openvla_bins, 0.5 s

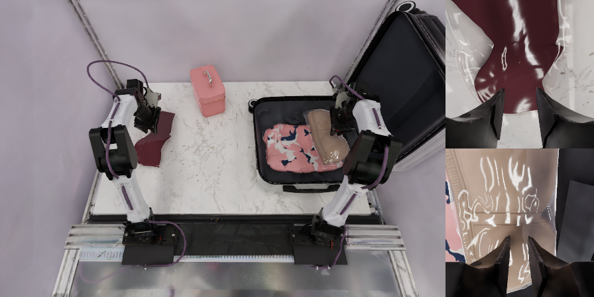R 462 -68 1009, 6 18 98, 100 -3 -5, 23. L -308 -78 1051, 10 26 96, 97 18 -15, 38. Camera 960, -2 -50 -87

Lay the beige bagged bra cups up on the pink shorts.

128 127 128 127 128 128 68 129 128 128 128 129 129 114
